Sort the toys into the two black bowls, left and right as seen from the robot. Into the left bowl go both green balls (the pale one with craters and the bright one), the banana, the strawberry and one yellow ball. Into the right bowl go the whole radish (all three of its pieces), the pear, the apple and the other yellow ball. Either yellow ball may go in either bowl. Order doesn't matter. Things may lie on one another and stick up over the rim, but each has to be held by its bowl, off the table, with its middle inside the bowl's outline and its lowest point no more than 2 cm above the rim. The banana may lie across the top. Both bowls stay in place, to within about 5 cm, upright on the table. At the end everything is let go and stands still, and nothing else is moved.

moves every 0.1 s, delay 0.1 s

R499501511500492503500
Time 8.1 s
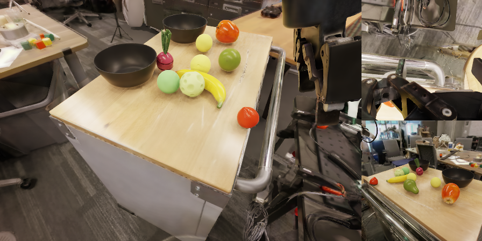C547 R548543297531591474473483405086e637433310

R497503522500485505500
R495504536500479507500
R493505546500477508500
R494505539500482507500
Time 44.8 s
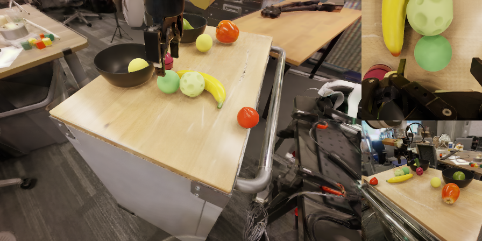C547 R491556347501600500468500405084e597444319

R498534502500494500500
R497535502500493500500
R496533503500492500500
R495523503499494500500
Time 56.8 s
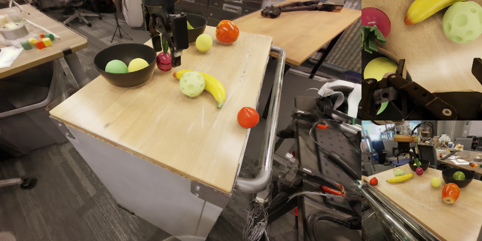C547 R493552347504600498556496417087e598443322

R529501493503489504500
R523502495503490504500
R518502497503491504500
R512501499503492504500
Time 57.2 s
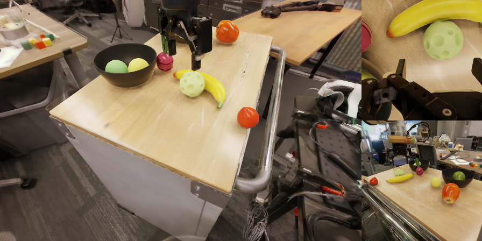C547 R501553344503600497562496422087e605440320

R509501500503491504500
R507502501503491504500
R506503501503491503500
R506504501503491503500
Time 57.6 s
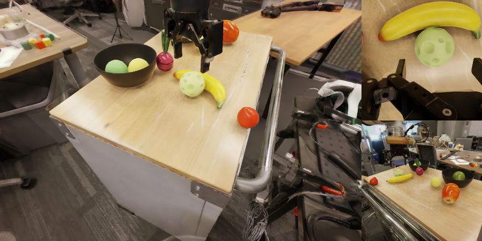C547 R505553343503600497566496425087e608439320

R504503502503491503500
R501501503503493504500
R499500504503495504500
R497499504503496504500
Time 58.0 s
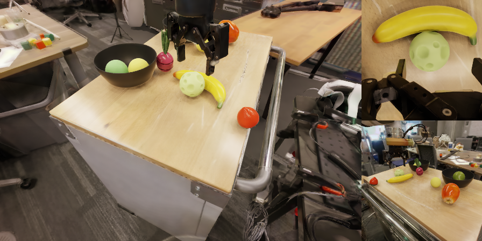C547 R507555343503600497569496428087e609438319

R497498504503496504500
R496498504503496504500
R497499504502497503500
R499499503
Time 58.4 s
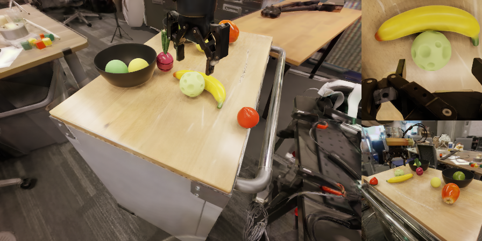C547 R506554343501600499571499430087e610438319

R500500502
hold
hold
hold
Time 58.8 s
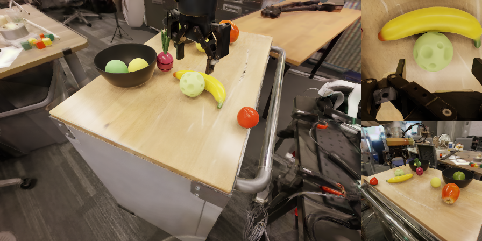C547 R506554344500600500572500431087e611438319

hold
R499508500
R499515500
R499526500
R498536500
R497537501
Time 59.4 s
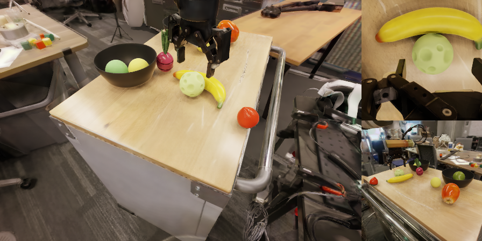C547 R507558344499600500572501431087e610438320

R496535501
R496525501
R496516501
R496508501500501499460
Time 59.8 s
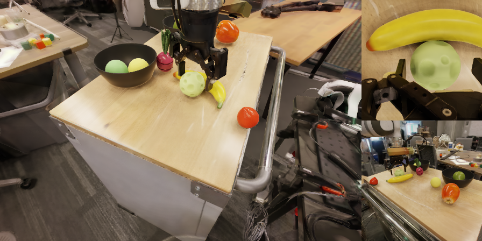C547 R507566343500600500572500431087e606439320

R496504501500501499460
R496503501500501499460
R496503501500501499460
R496503501500501499460
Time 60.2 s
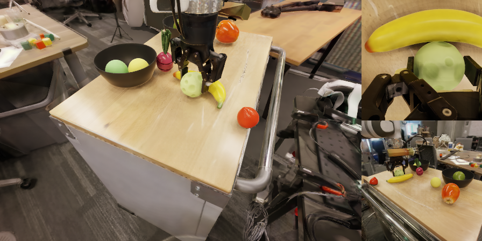C547 R507567344500600500572500431062e606440321

R497504501500501499460
R497505501500501499460
R497504501500501499460
R498504501500501499460
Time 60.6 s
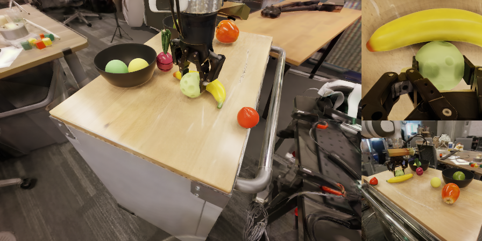C547 R506567344500600500572500431055e605440321

R499504500
R499504500
R499503500
R499503500
R499495500
R499487501
R496475503500494499490
R494463504500488499490
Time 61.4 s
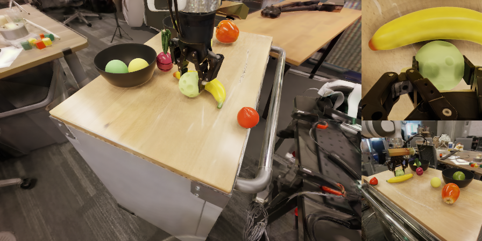C547 R505566344499600500572500431055e605440321

R490456507500483499490
R490453508500480499490
R495463506499485499490
R500475503499490499490
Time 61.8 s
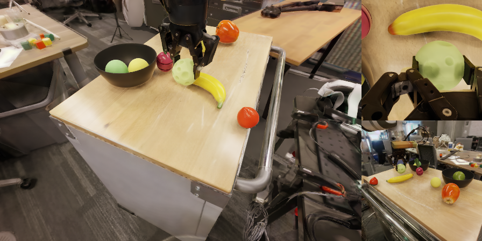C547 R501557346500600501581501441055e606440321

R504485500499494499490
R505489498499496499490
R505490498499497499490
R505490498
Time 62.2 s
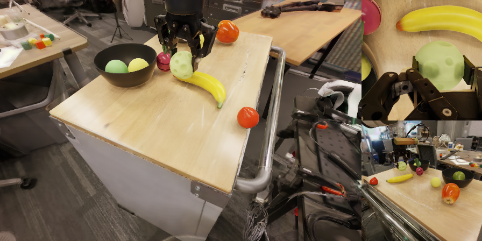C547 R500554347500600501584500446055e606440321

R505491499
R504492499
R503495499
R502498498
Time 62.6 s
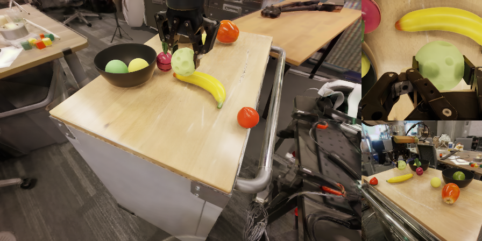C547 R501552347501600500585499447055e607439321

R501501498
R501502498
R501503499
R501503499
R501502499
R500502499
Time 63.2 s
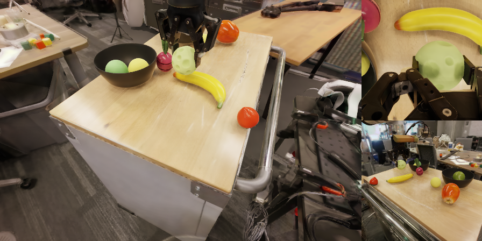C547 R502552347501600500585499447055e607439320

hold
hold
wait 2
R499490501500497501490
R498481501500494501490
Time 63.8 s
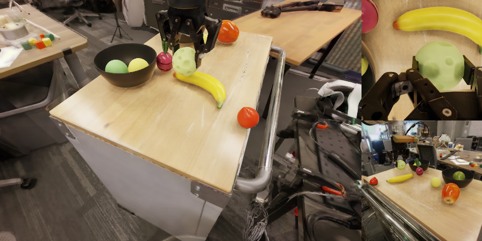C547 R502552346501600500585499447055e608439320

R490467506500492501490
R482455512500491500490
R471458519500491500490
R463467524500492499490
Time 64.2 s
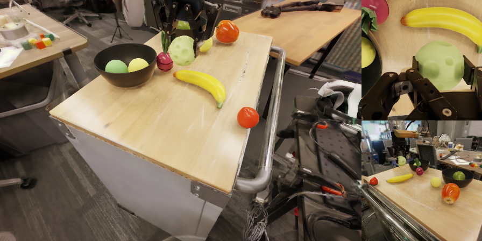C547 R500544348499600500589501454055e608439320

R458479526500492499490
R453492528500493498490
R450500529500493497490
R449504530500493497490
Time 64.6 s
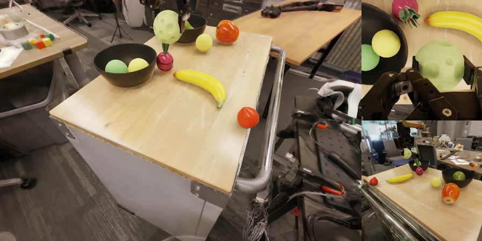C547 R490536355498600500592502461055e603441323

R448508531500493497490
R447510532500493498490
R448512531500493498490
R451519529500493498490
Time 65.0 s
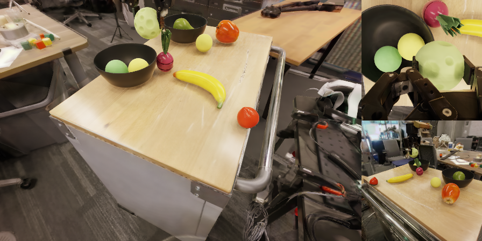C547 R478537362498600500594502467055e592449327

R453526527500493498490
R455531525500493498490
R462539520500493498490
R469542515500493498490
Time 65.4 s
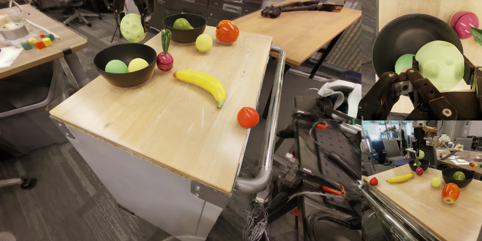C547 R468543370499600500597501474055e581459332

R476540511501493498490
R481535507501493499490
R485529505501494500490
R487524504502494500490
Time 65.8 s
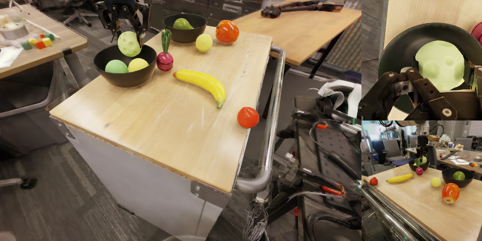C547 R463554372500600498598499480055e574468335

R489520504502495501490
R490515504502496501490
R491514503502497501490
R492513503503498500490
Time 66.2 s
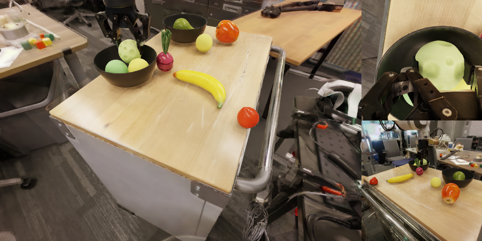C547 R462559373500600498599499484055e573470336

R492514503
R492516503
R492516503
R493514502
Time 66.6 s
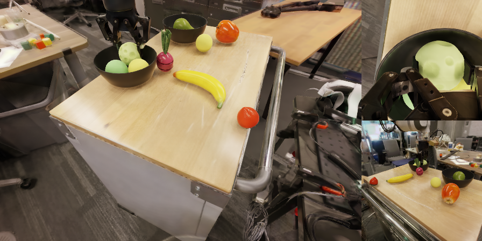C547 R462561373500600498599499485055e572471336

R493512502
R493509502503499500518
R494507502503499500518
R494507503503499500518
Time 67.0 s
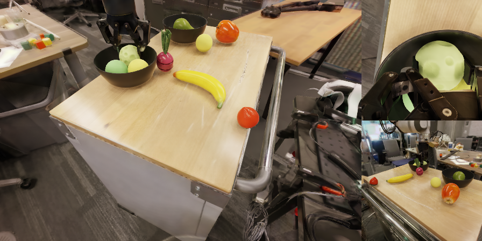C547 R462563373500600498599499485060e572472336

R494506503503499500513
R494506502
R495505502
R496503501
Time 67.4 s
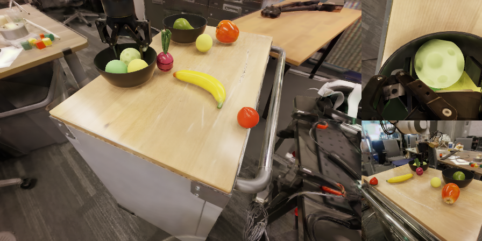C547 R461564373500600499599499486073e571473336

R497501501
hold
R500498499
R501498499
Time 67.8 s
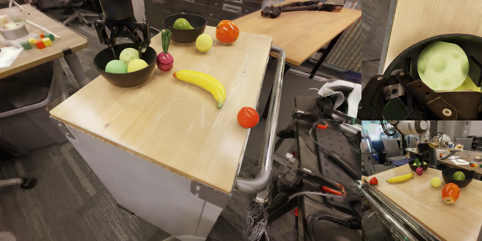C547 R460565374500600500599500486073e571474336

R502499499
R502499499
R502500500
R502500500
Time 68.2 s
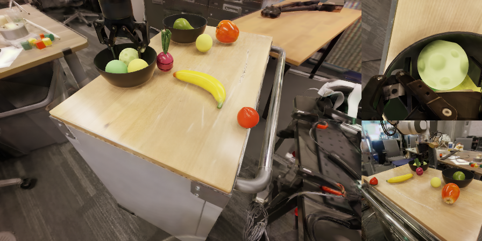C547 R459565373500600500599500486073e571474336

R503500500
R503500500
R503500500
R502500500
R502500500
R502500499
R502500499
R502500499
R502500499
R502500499
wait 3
R501489500
R501479500
R508465495500506501500
R513454490500513501500
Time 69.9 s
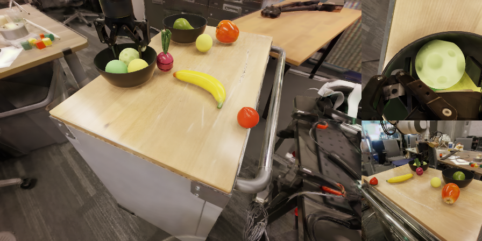C547 R460563373501600500599499485073e571473336

R524459481500518501500
R535469473499521500500
R535482473499517500500
R539492471498518501500
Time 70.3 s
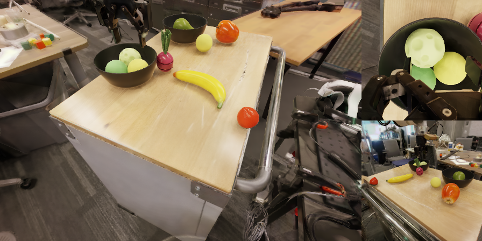C547 R465552370501600502595500469073e576464333

R539499471498519502500
R534502475499517503500
R536502473499518503500
R537502470499520503500
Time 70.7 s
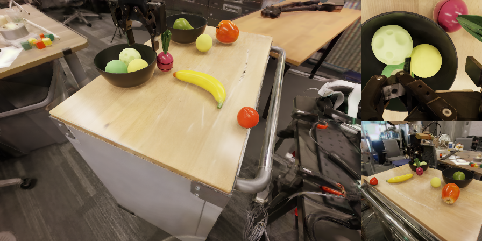C547 R476552362503600501587498451073e585454328

R533501473499517504500
R534500472499518504500
R536500471499519504500
R531499474499517504500
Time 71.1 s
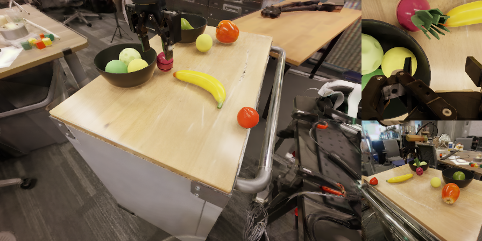C547 R485553355504600501579498438073e592448325

R533499472499518504500
R534500471500520505500
R529499475500517505500
R532499473500518505500
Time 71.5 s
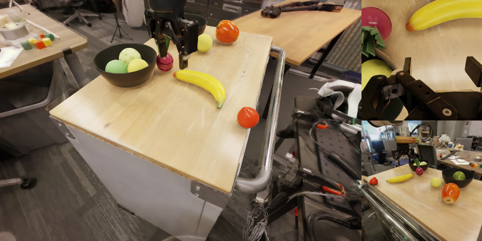C547 R495554348504600501566498425073e600443322

R533499472500519504500
R529498476499517504500
R530498474500518504500
R531498473500519505500
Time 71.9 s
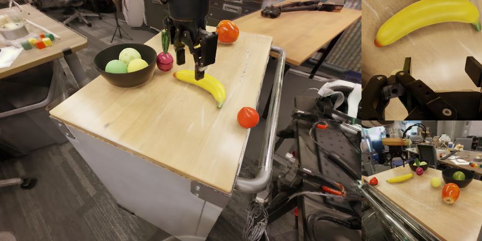C547 R505555341504600501552498415073e608439319

R527498475500517505500
R529498473500518505500
R531498471500519505500
R527498475500517505500
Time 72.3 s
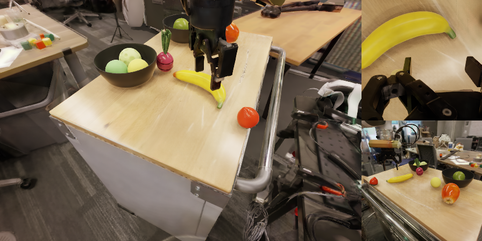C547 R516557333504600501534499406073e617436316

R529498473500518505500
R529497473500518505500
R525497475499517505500
R522496477499516505500
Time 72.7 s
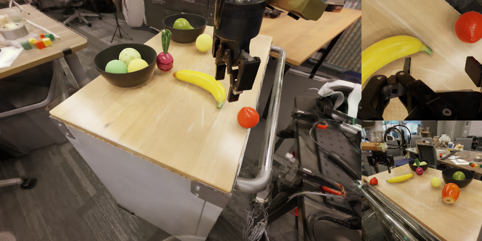C547 R524558327504600501519500402073e624434315

R518495480499516505500
R515495483500514505500
R511495485500512504500
R506495488500509504500
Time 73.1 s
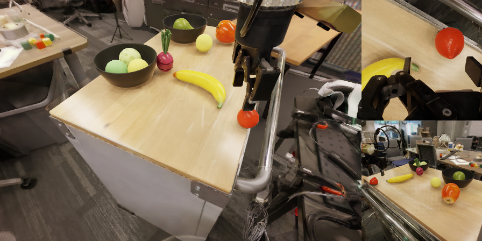C547 R532559322504600501503501400073e632433313

R503495489499509504500
R501495490499510505500
R501495490499510505500
R501495490500510505500
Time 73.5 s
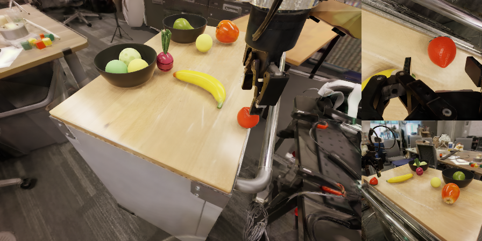C547 R535559320504600500495501400073e635433312

R501495490500510504500
R500495492500509504500
R497494494500506504500
R495494496499503504500
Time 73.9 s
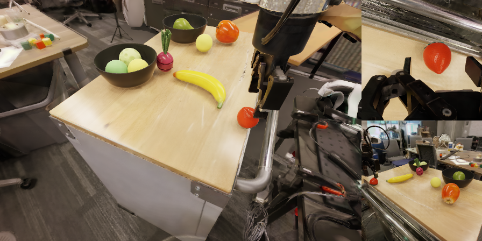C547 R537559318504600501487501401073e637433311

R493494497499502504500
R493494497499501504500
R493495498499501504500
R494495498500501504500
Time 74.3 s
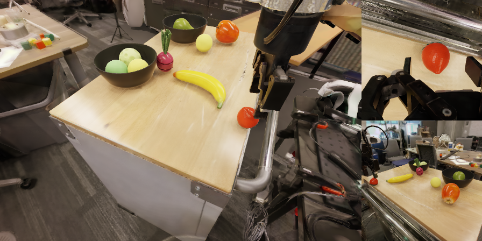C547 R537559317503600500485501401073e638433311

R497497499
R499498501
hold
R500500502
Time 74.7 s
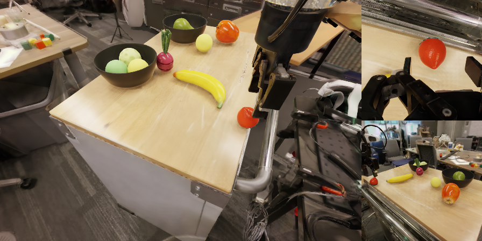C547 R536558317499600500484500401073e639433311

hold
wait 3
R499508500500501499500
R499515500500503499500
R499524500500505499500
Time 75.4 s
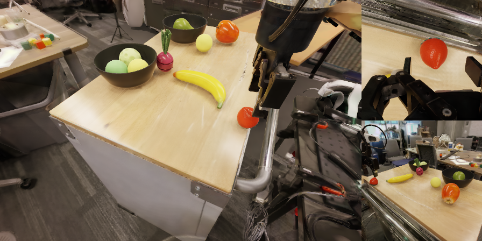C547 R536558317499600500483500401073e638433311

R499532499500505499500
R498532499499506499500
R498530499499506499500
R497521500500504499500
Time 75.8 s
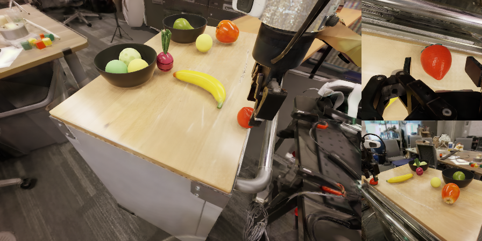C547 R536565317499600500479500402073e635433311

R497514500
R497508500500501499460
R498505500500500499460
R498503500500500499460
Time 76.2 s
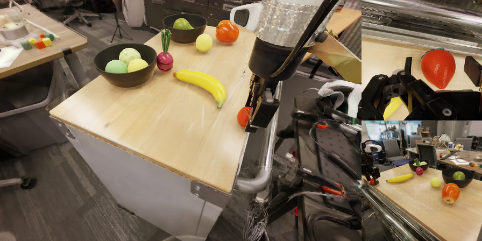C547 R536569317499600500476500403066e631433311

R498503500500500499460
R498503500500500499460
R498503500500500499460
R498503500500500499460
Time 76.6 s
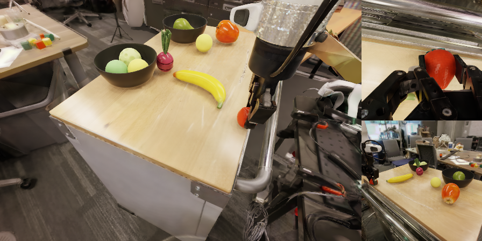C547 R536569317499600500476500403040e631433311

R498503500500500499460
R498503500500500499460
R498503500
R498503500
R498503500
R498503500
R498495500
R497487501
R494474503501505501490
